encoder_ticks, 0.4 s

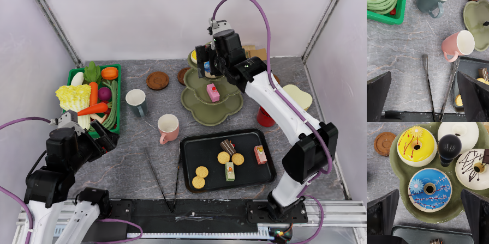R joints 30 97 98 -33 14 7, 433 -93 298, 83 22 -52, 26 -97 1, 90. L joints -9 26 47 -55 -3 -34, 176 267 230, 83 -8 -55, 22 -87 45, 92. Camera -167 -26 940, 50 5 -86, 2 -100 -5
2384,3156,3161,1676,2205,2129,90,1951,2339,2577,1426,2016,1661,92

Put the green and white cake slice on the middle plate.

2443,3035,3057,1651,2293,2198,90,1951,2339,2577,1426,2016,1661,92
